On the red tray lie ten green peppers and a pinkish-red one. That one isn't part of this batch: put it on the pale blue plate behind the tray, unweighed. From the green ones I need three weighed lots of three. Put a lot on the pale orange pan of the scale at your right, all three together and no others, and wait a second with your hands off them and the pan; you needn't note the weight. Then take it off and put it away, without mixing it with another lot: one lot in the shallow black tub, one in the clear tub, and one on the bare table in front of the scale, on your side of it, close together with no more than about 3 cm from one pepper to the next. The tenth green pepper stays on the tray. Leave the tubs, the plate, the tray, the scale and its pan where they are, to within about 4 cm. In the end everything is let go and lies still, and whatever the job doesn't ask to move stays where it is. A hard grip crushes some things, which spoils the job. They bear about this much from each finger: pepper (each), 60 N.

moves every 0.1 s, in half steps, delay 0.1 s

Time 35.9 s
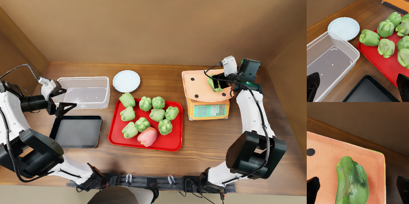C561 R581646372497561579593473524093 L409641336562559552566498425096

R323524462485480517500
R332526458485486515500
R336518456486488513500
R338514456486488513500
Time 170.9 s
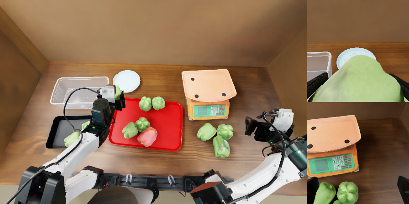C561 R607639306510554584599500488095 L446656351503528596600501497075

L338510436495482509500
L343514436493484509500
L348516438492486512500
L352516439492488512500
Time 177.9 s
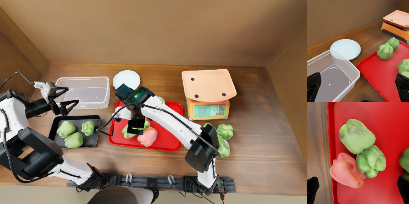C561 R478667314486599501504499600095 L411639340570533564569494428093

R463534511504474483500 L501472513513502499500
R468532511503478486500 L501484508508500499500
R475530508503480486500 L502494504
R479528507503482486500
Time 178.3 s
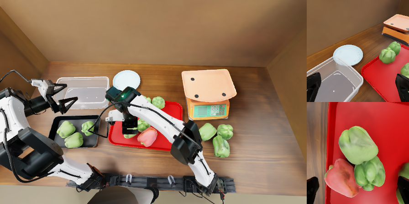C561 R472672315493600499493501600095 L411636341570529565568499427093

R482526503503484486500
R484526503502484488500
R489520505503488492500
R495514504503492492500
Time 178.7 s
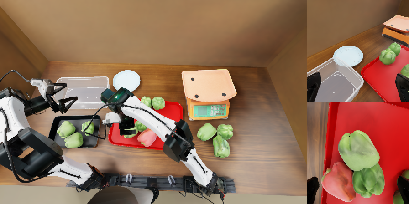C561 R470675315498600497487502599095 L411636341570529565569498427093

R498508505504494494500
R497508503505494496500
R497510503502496495500
R501510502502496495500
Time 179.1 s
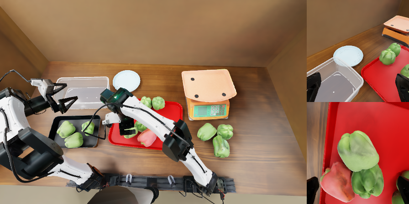C561 R470675315498600498486502599095 L411636341570529565569498427093

R497510503
R499506503
R500504500
hold
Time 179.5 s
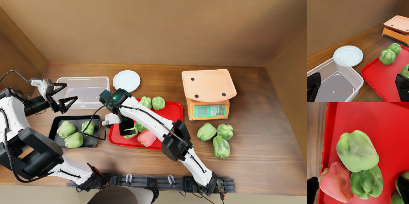C561 R470676315500600499484501599095 L411636342570529565569498427093

hold
hold
R504508498
R507518497499500503500
R510530493497500503500
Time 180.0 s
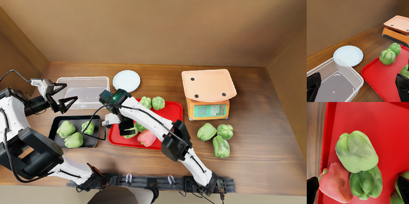C561 R469678316500600499484501599095 L411636342570529565569498427093

R518526490497500503500
R515520494500500511500
R511516495500502515500
R507524491498502516500
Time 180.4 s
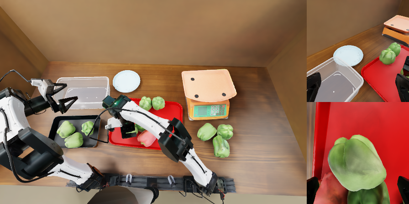C561 R470689315500600499483500599095 L411636341570529565569498427093

R507538491495502515500
R509540490494502511500
R511534491495502509500
R504522498495504509500
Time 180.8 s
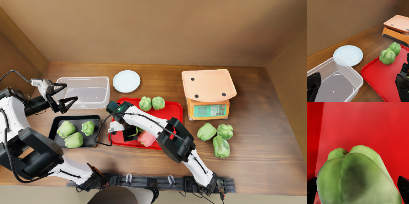C561 R469699314495600500482500598095 L411636341570529565569498427093

R500520500494504507500
R501510502496504506500
R506510500494504502500
R511510495492504501500
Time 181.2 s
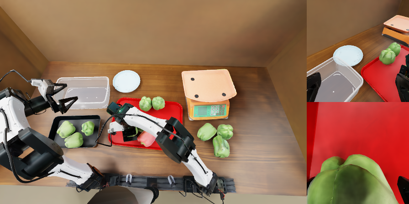C561 R467700315493600501482498598095 L411636341570529565569498427093

R511510495492504501500
R511510495492504501500
R511510495492504501500
R511510495494502500500
R507506497
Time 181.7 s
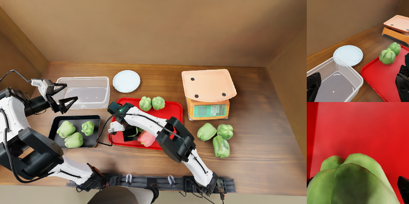C561 R469701315493600498483500599095 L411636341570529565569498427093

R501502497
hold
hold
hold
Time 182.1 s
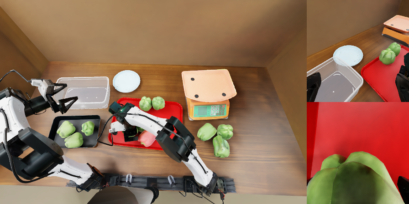C561 R469701315492600497483501599095 L411636341570529565569498427093

hold
R501500502500500500494
R501498502500500500494
R501498502500500500488
R500500500500500500488
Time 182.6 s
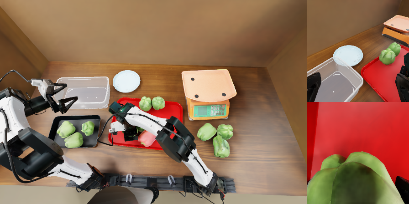C561 R469701315492600497484501599085 L411636341570529565569498427093

R500500500500500500488
R500500500500500500488
R500500500500500500488
R500498500500500500488
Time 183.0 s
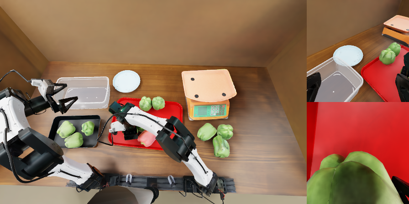C561 R469701315492600497484501599079 L411636341570529565569498427093

R500500500502500499494
R500500500500500500494
R503482497503500503494
R504464494505500507504
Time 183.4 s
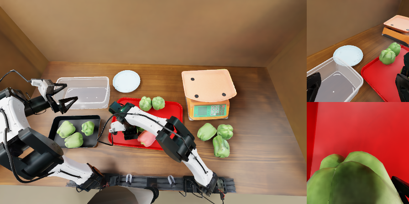C561 R469701315492600497484501599079 L411636341570529565569498427093

R502432495510500513500
R498402494514500518500
R495356504521522528500
R495322513521544534500
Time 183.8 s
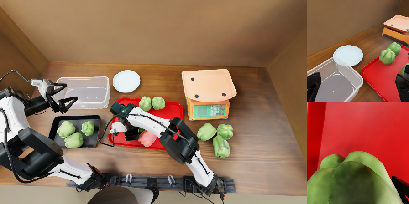C561 R470695313488599500485498599079 L411636341570529565569498427093

R527320528519568535500
R560336540513582531500
R607376557506592524500
R631410564501596517500
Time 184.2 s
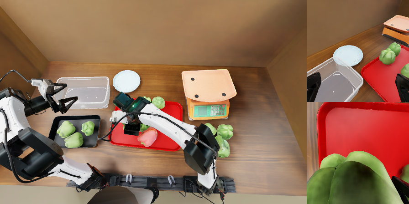C561 R477671318474596513520492598079 L411636341570529565569498427093

R647438564498596510500
R650452562497594508500
R648454563499594507500
R650452562501592508500
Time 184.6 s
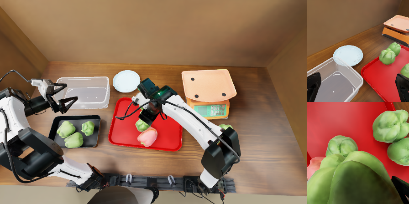C561 R502666329480596519564498577079 L411636341570529565569498427093

R650450562503592507500
R651450560502592506500
R651450560504592505500
R646442568509590507500
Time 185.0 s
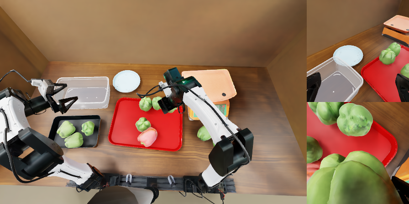C561 R527665338489597520592502539079 L411636341570529565569498427093

R646436577513590505500
R646444577509590505500
R648458577506590504500
R649462576506592504500
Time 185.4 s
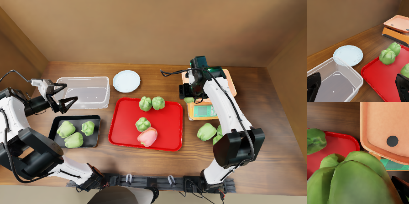C561 R552659349496597524600506493079 L411636341570529565569498427093

R644466574505588502500
R637468572505584502500
R616488564501574502500
R601504553498566501500
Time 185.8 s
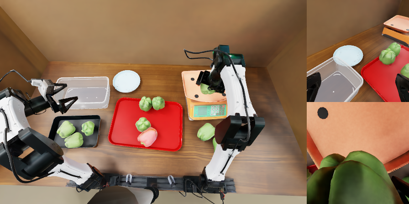C561 R574658359503598520587508452079 L411636341570529565569498427093

R562532528493548499500
R534552508490534498500
R513548499490520498500
R509550496488512497500
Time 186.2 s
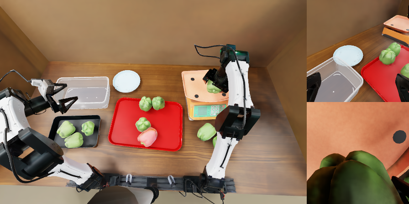C561 R580666362503599512576505436079 L411636341570529565569498427093

R509544501490508496500
R510540504491506495500
R511530506493506494500
R510524504493506494500
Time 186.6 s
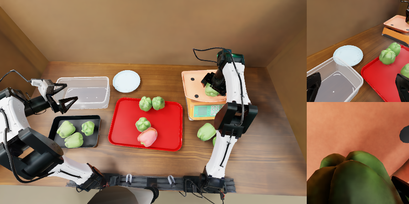C561 R580673362502600507575502434079 L411636341570529565569498427093

R510512504498504494500
R511500506501504493500
R510498504501504493500
R510498504501504493500
R510498504501504493500
R510498504501504493500
R510498504501504493500
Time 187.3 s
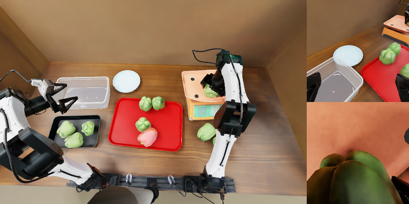C561 R580675362502600505575502434079 L411636341570529565569498427093

R510498504500502494500
R510498502500502494500
R506498504
hold
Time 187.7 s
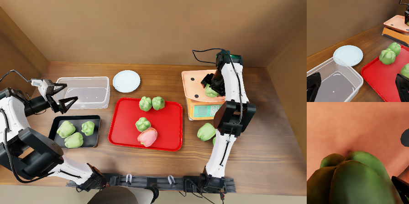C561 R582675362505600505574500433079 L411636341570529565569498427093

hold
hold
hold
R496498500
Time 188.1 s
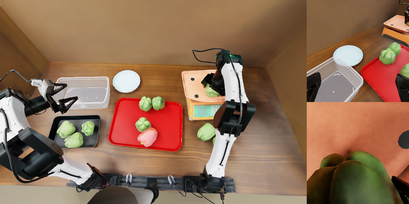C561 R582675362506600505574499433079 L411636341570529565569498427093

hold
R496498502
hold
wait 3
R497498499501500502517
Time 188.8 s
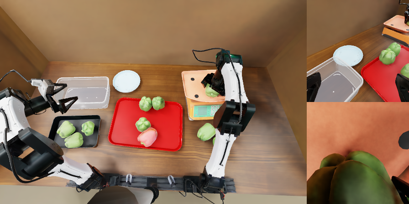C561 R582675363506600505574499433079 L411636341570529565569498427093

R498498501501500502517
R497498499501500502511
hold
hold
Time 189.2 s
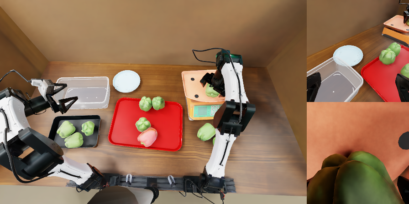C561 R582675363506600506574499433095 L411636341570529565569498427093

R497500497
R496478495504500500500
R494456496511500500500
R492416497521500498500
R490376498529500496500
R484330494542488491500
R477304492551474487500
R440314476548458486500
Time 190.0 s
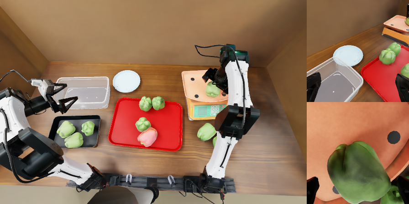C561 R581657362508598520575507435095 L411636341570529565569498427093

R409336460544448486500
R374406445528444490500
R356472431512442493500
R351528426498444494500
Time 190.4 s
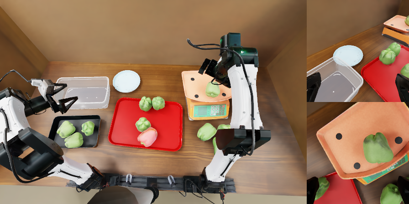C561 R563636355505591542590514459095 L411636341570529565569498427093

R351550426491446495500
R355552425491446495500
R358548426493448494500
R361544424494448496500
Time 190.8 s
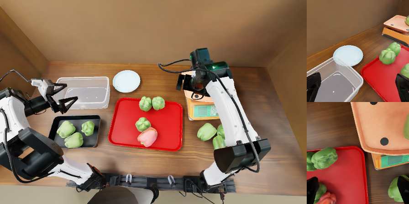C561 R538646344496593536599510487095 L411636341570529565569498427093

R361546424494448496500
R366552424493450494500
R370558425492450492500
R380572427491450489500
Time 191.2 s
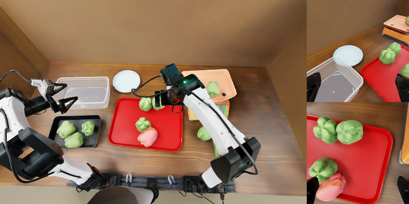C561 R513655332488595529599508515095 L411636341570529565569498427093

R388590430487450486500
R405604445484456483500
R419606458483460481500
R441588468487468484500
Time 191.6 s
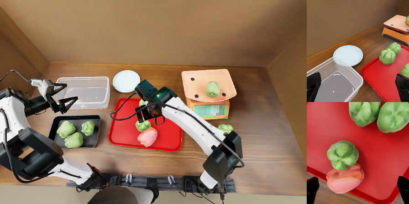C561 R495667323488597520592503538095 L411636341570529565569498427093

R452572473489472485500
R471540484494480492500
R484520494498486496500
R492502501503492501500
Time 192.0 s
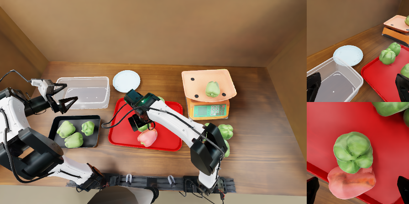C561 R490676319493599513588500547095 L411636341570529565569498427093

R492500501503494501500
R492500501
R492500501
R494500500
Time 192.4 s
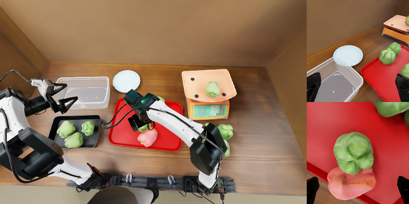C561 R490676319493599514588500548095 L411636341570529565569498427093

R496500500
hold
hold
hold
